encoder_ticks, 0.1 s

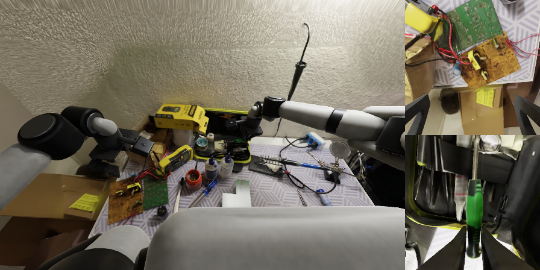R joints -48 37 -59 -90 -17 32 -69, 537 -135 73, 1 9 -100, 99 11 2, 15. L joints 59 83 93 -147 12 17 -100, 331 299 199, 1 1 -100, -98 19 -1, 90. Torso joints 667. Base. Camera 63 64 592, 69 0 -72, -1 -100 0
1503,2466,1378,1019,1859,2417,1266,15,2721,2994,3106,377,2181,2246,916,90,667,0,0,2048

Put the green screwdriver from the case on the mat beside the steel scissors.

1478,2486,1378,993,1872,2425,1252,0,2721,2994,3106,377,2181,2246,916,89,667,0,0,2048
